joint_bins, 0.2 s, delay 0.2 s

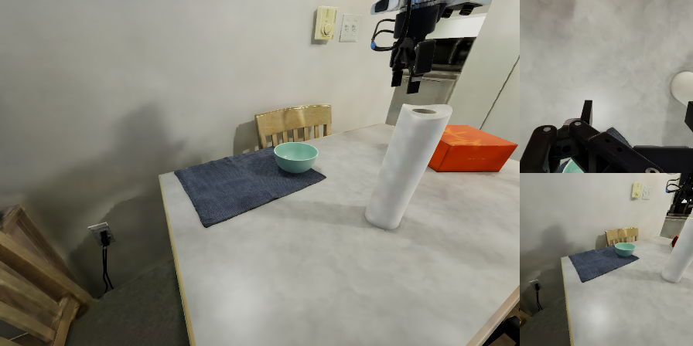R joints -42 16 52 -108 -21 112 -37, 579 24 283, -7 -14 -99, -80 59 -3, 88. Camera 257 599 373, 77 -39 -51, -47 -88 -2

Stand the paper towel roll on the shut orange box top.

140 99 124 115 162 127 122 254
